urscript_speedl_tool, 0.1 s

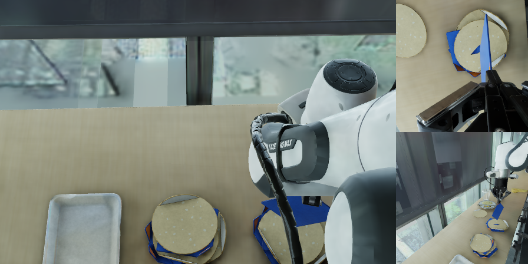R 195 1010 513, 0 100 1, -20 0 -98, 2. Camera 1211, 0 85 53, 100 0 0

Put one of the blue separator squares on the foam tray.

speedl(in_tool([-0.149, 0.002, 0.000, 0.00, 0.00, 0.00]), a=5)
rq_move(255)
